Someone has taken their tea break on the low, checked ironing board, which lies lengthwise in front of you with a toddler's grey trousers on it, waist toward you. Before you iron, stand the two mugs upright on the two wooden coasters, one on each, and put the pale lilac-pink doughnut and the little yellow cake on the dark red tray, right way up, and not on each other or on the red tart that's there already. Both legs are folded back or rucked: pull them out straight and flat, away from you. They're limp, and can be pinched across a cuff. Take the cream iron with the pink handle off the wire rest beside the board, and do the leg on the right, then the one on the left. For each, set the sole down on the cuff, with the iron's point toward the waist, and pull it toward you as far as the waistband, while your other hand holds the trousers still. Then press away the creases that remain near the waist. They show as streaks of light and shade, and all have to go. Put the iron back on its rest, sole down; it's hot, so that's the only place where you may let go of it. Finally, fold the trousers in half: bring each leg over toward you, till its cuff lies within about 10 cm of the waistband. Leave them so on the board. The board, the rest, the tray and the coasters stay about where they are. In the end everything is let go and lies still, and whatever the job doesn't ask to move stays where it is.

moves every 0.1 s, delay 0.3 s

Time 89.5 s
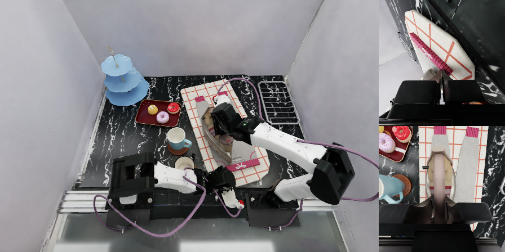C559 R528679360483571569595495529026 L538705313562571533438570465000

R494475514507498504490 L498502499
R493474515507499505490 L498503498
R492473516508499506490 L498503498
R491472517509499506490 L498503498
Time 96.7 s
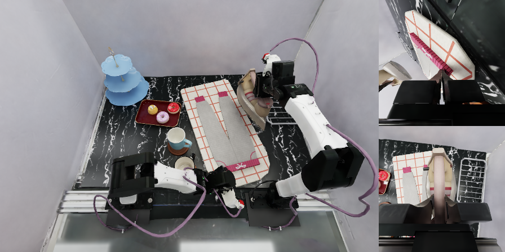C559 R574656392492561579599498511026 L538705313562571533438570465000

R551497539501499502490 L498503499
R551497538501499502490 L498503499
R548497536501500502490 L498503499
R544497534501500503490 L498503498
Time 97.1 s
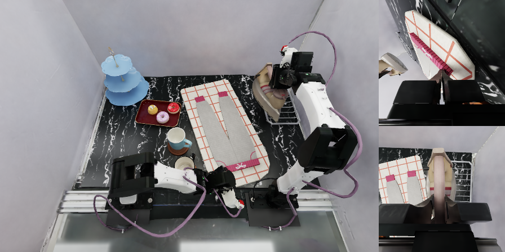C559 R595658404499562578600498504026 L538705313562571533438570465000

R533497527501499503490 L498502498
R524495522502498503490 L498502498
R507494511502496503490 L498502499
R495493503501495503490 L498503499
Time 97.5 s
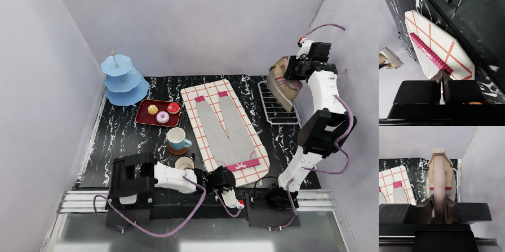C559 R616658417504561579600497496026 L538705313562571533438570465000

R487493499501494503490 L498502499
R485492499501494504490 L498502499
R485492500502494503490 L498502498
R486491501502494503490 L498503498
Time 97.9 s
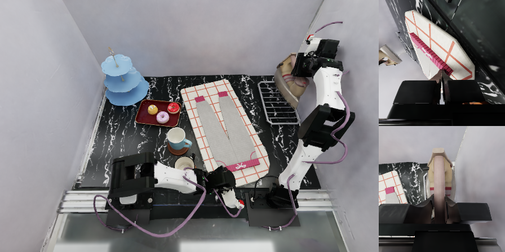C559 R624659421507561579600497493026 L538705313562571533438570465000

R488492501502495502490 L498502498
R490492501502496502490 L498502499
R493494501502497501490 L498503499
R495496500 L498502499
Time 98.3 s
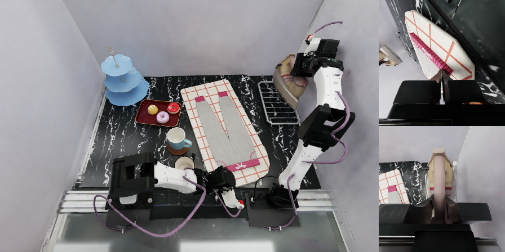C559 R623659420504562579600499496026 L538705313562571533438570465000

R497496500 L498503499
R499497499 L498502499
R500497499 L498502499
R501497499 L498502498
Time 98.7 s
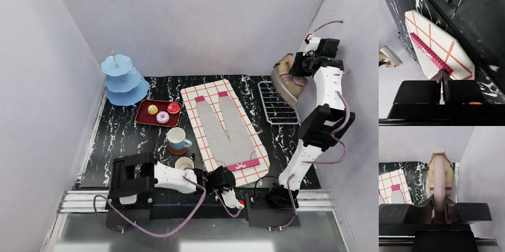C559 R621658421501561579600501499026 L538705313562571533438570465000

R501497499 L498502498
R501497499 L498502498
R501497499 L498503499
R501497499 L498502499
R501497499 L498503499
R501497499 L498502499
R501498499 L498503499
R500497499 L498502499
R501508502502501499490 L498503498
R502518505503501498490 L498503498
R503535506 L498502498
R503547507501501499490 L498502499
R503551506500501499490 L498502499
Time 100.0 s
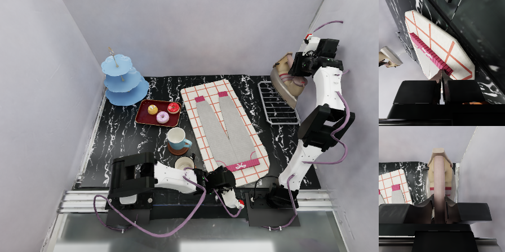C559 R620659421500560580600500499026 L538705313562571533438570465000

R502549504 L498503499
R502539504500501498490 L498503499
R503532505 L498502499
R502523505501501499490 L498503498
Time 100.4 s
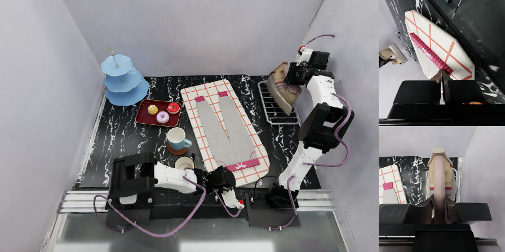C559 R620673420500562579600501499026 L538705313562571533438570465000

R502521505 L498503498
R502517504 L498503498
R501515503 L498502499
R501513502 L498503499
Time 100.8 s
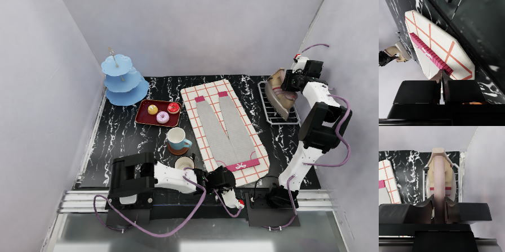C559 R620681419500562579600501499026 L538705313562571533438570465000

R501513502 L498503499
R501514501497501500490 L498503499
R500515501497501500490 L498503499
R500515500496501500490 L498502498
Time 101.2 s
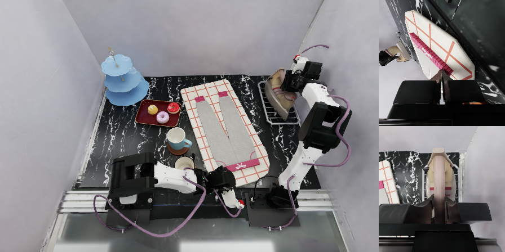C559 R620682420501560580600500499026 L538705313562571533438570465000

R500514500497500500490 L498502498
R500514500497500501490 L498502498
R500513500497500501490 L498503499
R501513500497500501490 L498503499
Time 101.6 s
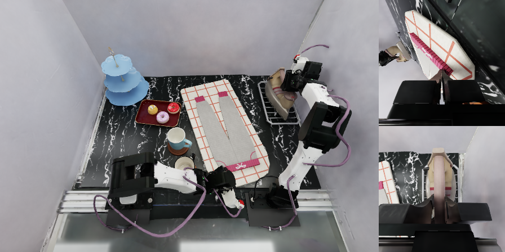C559 R620682420501560580600499499026 L538705313562571533438570465000

R500508500 L498503499
R500502499 L498503499
L498502498
L498502499
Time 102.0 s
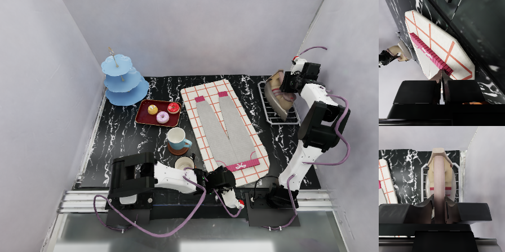C559 R620685420501562579600500499026 L538705313562571533438570465000

R500501499499500500537 L494493498499500504500
R500501499499500500537 L489484498498500506500
R500501499499500500535 L485461496498501508514
R497514489493500502500 L482439496498500509505
R494515479486500504500 L472422492497502508513
